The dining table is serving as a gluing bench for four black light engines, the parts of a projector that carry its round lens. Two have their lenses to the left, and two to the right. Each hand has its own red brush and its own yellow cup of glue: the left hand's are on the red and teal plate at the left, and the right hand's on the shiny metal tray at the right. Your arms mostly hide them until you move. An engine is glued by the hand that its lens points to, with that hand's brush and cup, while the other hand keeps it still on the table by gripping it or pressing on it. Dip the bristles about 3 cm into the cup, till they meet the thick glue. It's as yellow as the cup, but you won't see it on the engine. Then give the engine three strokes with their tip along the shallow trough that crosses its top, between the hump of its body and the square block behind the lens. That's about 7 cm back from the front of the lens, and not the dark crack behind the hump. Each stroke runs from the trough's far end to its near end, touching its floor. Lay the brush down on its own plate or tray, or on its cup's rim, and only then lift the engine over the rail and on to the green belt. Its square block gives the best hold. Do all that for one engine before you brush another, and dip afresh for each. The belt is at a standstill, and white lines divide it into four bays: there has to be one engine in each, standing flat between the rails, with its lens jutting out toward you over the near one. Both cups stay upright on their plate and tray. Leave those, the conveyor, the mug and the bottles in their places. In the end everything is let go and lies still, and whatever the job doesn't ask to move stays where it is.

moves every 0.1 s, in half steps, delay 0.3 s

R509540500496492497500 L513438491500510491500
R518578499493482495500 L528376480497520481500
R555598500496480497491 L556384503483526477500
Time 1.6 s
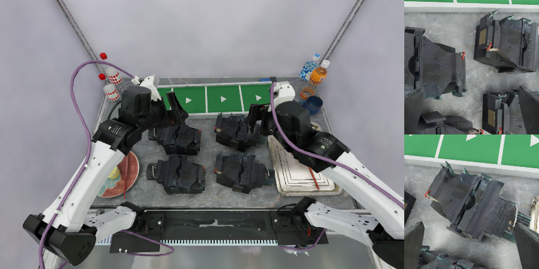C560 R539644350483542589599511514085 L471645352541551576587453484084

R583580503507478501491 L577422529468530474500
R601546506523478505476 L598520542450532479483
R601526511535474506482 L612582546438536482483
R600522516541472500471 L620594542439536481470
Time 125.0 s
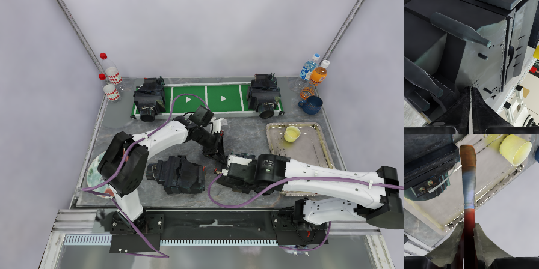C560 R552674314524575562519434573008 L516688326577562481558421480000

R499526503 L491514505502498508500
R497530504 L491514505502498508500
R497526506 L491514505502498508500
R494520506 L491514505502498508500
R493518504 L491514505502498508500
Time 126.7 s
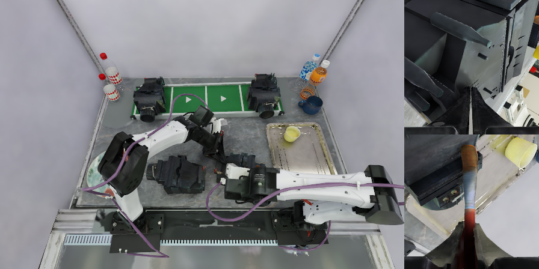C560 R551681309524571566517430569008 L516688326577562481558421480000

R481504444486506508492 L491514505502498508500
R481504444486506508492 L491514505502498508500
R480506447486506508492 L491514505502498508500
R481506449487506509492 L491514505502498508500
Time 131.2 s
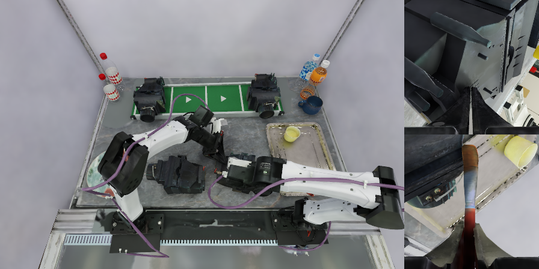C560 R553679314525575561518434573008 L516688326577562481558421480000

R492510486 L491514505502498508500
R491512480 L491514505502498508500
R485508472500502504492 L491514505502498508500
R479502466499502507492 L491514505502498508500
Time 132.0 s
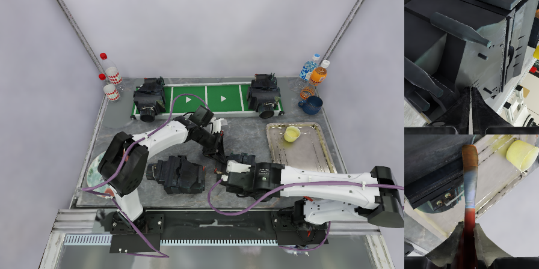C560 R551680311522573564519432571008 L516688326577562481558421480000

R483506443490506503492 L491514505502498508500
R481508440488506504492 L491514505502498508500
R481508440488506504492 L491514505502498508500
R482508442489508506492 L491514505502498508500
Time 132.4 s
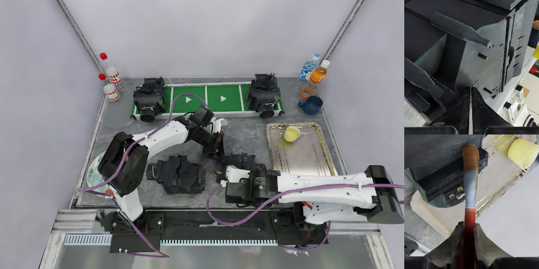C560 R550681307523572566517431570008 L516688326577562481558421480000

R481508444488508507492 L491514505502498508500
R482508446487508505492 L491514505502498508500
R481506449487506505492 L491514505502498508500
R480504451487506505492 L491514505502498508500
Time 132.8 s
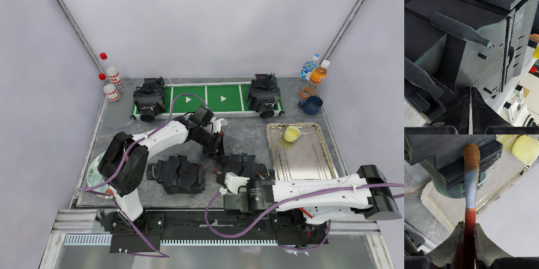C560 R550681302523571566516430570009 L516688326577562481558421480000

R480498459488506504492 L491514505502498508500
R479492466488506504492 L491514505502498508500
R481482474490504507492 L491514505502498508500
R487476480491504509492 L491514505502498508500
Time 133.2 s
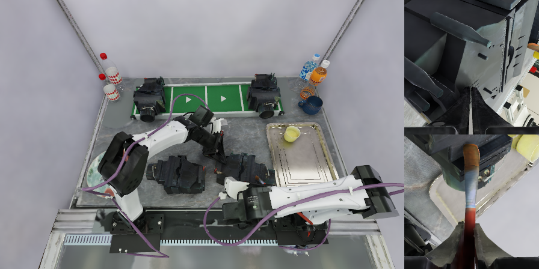C560 R549681298523572566516431570009 L516688326577562481558421480000

R494468489492502511492 L491514505502498508500
R502462495492502514492 L491514505502498508500
R509454504493502517492 L491514505502498508500
R513450511493500517492 L491514505502498508500
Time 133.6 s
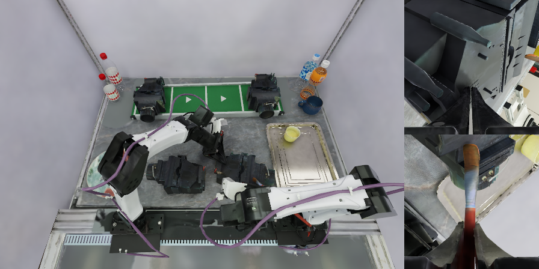C560 R546679297521574564520432571009 L516688326577562481558421480000

R520452524495498512492 L491514505502498508500
R520454532497496504492 L491514505502498508500
R515468544498496488492 L491514505502498508500
R508480553497496474492 L490514507502498508500
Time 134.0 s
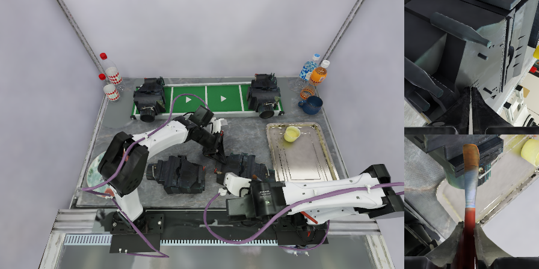C560 R547674299514576563527436572009 L516688326577562481558421480000

R505496554497496474492 L491514505502498508500
R499506553497494479492 L491514505502498508500
R496512543499492489492 L491514505502498508500
R498516535499494494492 L491514505502498508500
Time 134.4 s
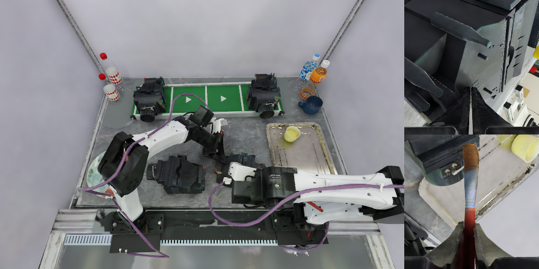C560 R551671307521576562524435572009 L516688326577561481558421480000

R498520522499494494492 L491514505502498508500
R499518514498496496492 L492514507502498508500
R495510507 L491514505502498508500
R496506505 L491514505502498508500
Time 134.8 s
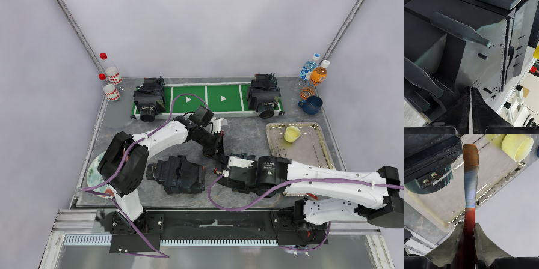C560 R552673312524575561520434573009 L516688326577561481558421480000

R496502502 L491514505502498508500
L491514505502498508500
L491514505502498508500
L491514505502498508500
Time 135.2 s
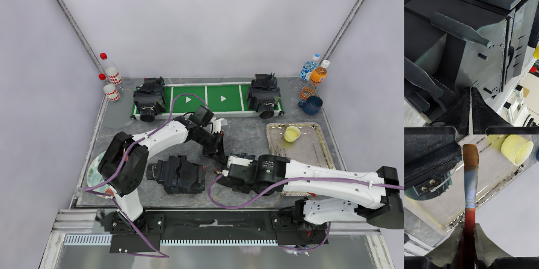C560 R552674313524575561519434573009 L516688326577561481558421480000

L491514505502498508500
L491514505502498508500
L491514505502498508500
L491514505502498508500
L491514505502498508500
L491514505502498508500
L491514505502498508500
R500512500 L491514505502498508500
R501524502 L491514505502498508500
R502528504 L491514505502498508500
R500526504 L491514505502498508500
R495518503 L491514505502498508500
R496516500 L491514505502498508500
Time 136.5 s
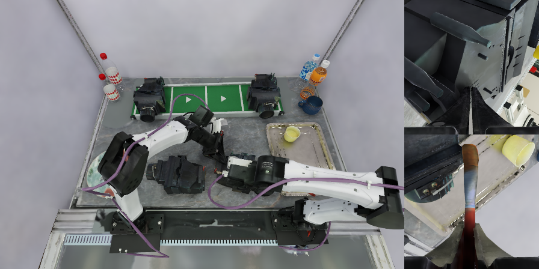C560 R553677313525575561518435573008 L516688326577561481558421480000

R495514496 L491514505502498508500
R496514493 L491514505502498508500
R492510486 L491514505502498508500
R491512480 L491514505502498508500
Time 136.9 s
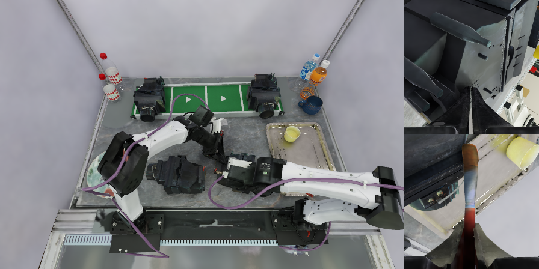C560 R553680314525575561518435573008 L516688326577561481558421480000

R485508472501502506492 L491514505502498508500
R477502467499502507492 L491514505502498508500
R478504460497502506492 L491514505502498508500
R481504456495504507492 L491514505502498508500
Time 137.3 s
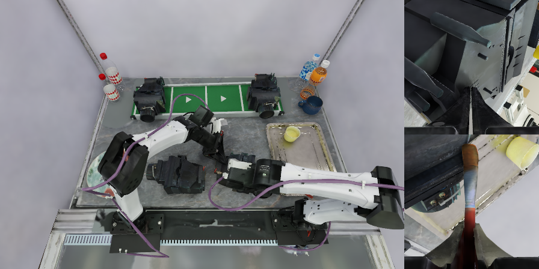C560 R553680313525574563518433572008 L516688326577561481558421480000

R481504449493504508492 L492514507502498508500
R479506445491504509492 L491514505502498508500
R478506443491506509492 L491514505502498508500
R477506442489506508492 L489514506502498508500
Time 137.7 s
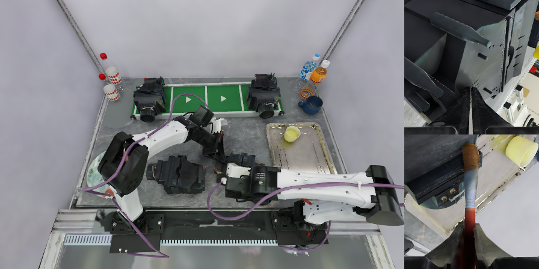C560 R552681309524572565516431570008 L516688326577561481558421480000

R479506441489506508492 L491514505502498508500
R479506441489506508492 L491514505502498508500
R480508442487506509492 L490514507502498508500
R481508444487508509492 L491514505502498508500
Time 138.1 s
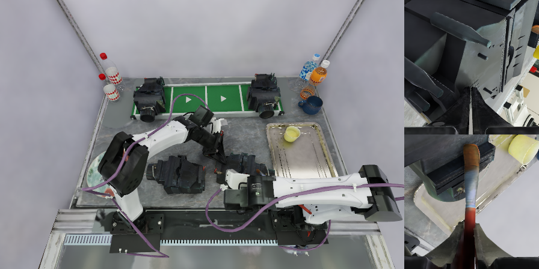C560 R550681305524571567515429569009 L516688326577561481558421480000

R481508449487508509492 L491514505502498508500
R482510450486506508492 L491514505502498508500
R483510457486506508492 L491514505502498508500
R484508463484506509492 L491514505502498508500
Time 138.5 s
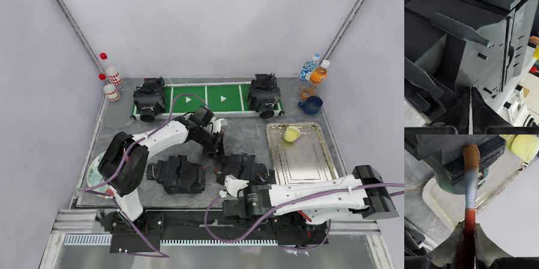C560 R550681301524570567515429569009 L516688326577561481558421480000

R484508466484506509492 L490514507502498508500
R485508467484506509492 L489514506502498508500
R485508467484506509492 L491514505502498508500
R483508468484506509492 L491514505502498508500
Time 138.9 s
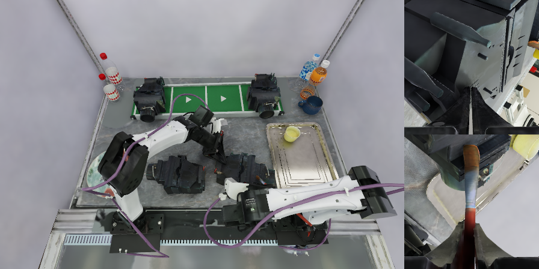C560 R549681299525569568514428568009 L516688326577561481558421480000

R485508472486504508492 L491514505502498508500
R489510479489504506492 L492514507502498508500
R494510485491502505492 L491514505502498508500
R493510488493502504492 L491514505502498508500
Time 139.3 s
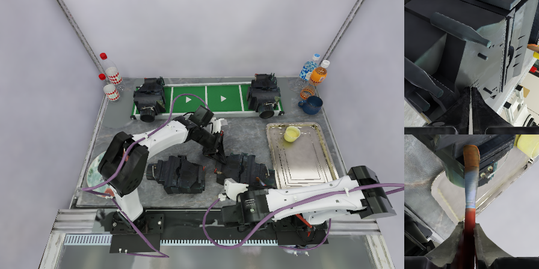C560 R549681297525572565516431570009 L516688326577561481558421479000

R494510489493502504492 L491514505502498508500
R494508489493502504492 L491514505502498508500
R494508489493500504492 L491514505502498508500
R495508491495500503492 L491514505502498508500
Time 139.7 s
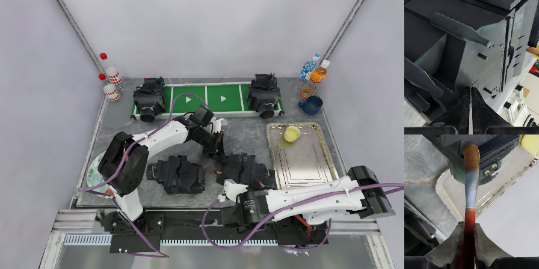C560 R549681296525572564517431571009 L516688326577561481558421479000

R495508491495500503492 L491514505502498508500
R493508492495500503492 L492514507502498508500
R493508492495502503492 L491514505502498508500
R493508492495502503492 L491514505502498508500
R494508494495502503492 L492514507502498508500
R494508494495500503492 L491514505502498508500
R494508494495500503492 L491514505502498508500
R494508494 L492514507502498508500
R494508494 L491514505502498508500
R494508494 L491514505502498508500
R494508494 L491514505502498508500
R494500494495500507492 L491514505502498508500
R494490494496500509492 L492514507502498508500
R495476496494500519492 L492512507501498506500
R496462497494500526492 L492510507501498506500
R498450508498498530492 L494508506502498504500
R511430533512494523492 L497504504
R523422563524494510492 L502490508503500501500
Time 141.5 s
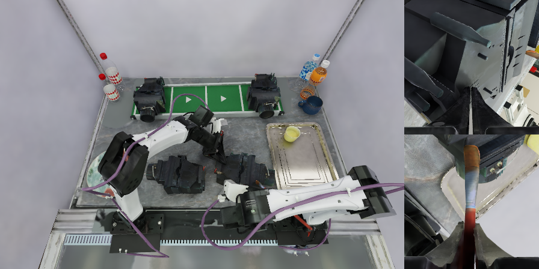C560 R546682292520580557524440576009 L516688326577561481558421480000

R531420583529494498492 L507476512
R546426605534496484492 L506458511
R552432617537496476492 L503438510
R562440623537498476492 L497428511505494504500
